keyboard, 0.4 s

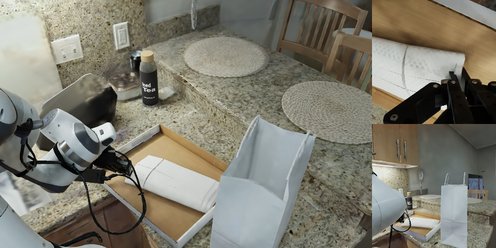R -186 841 793, 51 83 22, -81 38 44, 9. Camera 867, 0 62 78, 100 0 0

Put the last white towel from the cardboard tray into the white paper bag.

> r9 s1 x9
